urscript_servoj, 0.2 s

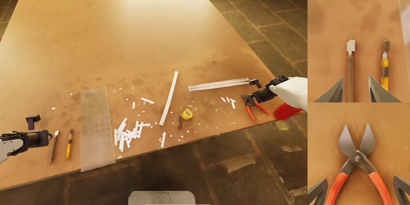R joints -58 -51 91 48 -59 -42 28, 643 -540 28, 15 4 -99, 35 -94 1, 88. L joints 7 92 -56 -102 101 14 -17, 397 573 100, 43 6 -90, 14 -99 0, 33. Torso joints -177. Base. Head 0 58. Camera 159 63 810, 52 0 -85, 0 -100 0
servoj([-1.0132, -0.8988, 1.5922, 0.8308, -1.0260, -0.7335, 0.4885]) # right
rq_move(6) # right
servoj([0.1284, 1.5986, -0.9707, -1.7829, 1.7620, 0.2434, -0.2882]) # left
rq_move(161) # left
set_torso([-0.177])
set_base([0.000, 0.000, 0.0000])
set_head([0.0000, 1.0066])

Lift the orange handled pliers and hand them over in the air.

servoj([-1.0089, -0.8912, 1.5924, 0.8179, -1.0260, -0.7265, 0.4906]) # right
rq_move(3) # right
servoj([0.1307, 1.6085, -0.9686, -1.7973, 1.7698, 0.2455, -0.2974]) # left
rq_move(159) # left
set_base([0.000, 0.000, 0.0002])
set_head([0.0000, 1.0094])
